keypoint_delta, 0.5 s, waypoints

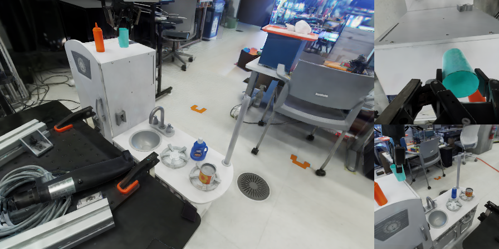R -237 200 821, -16 98 15, -68 0 -73, 48. Camera 675, 6 61 79, 99 -10 0

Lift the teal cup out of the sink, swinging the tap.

R500524527466499474523500532
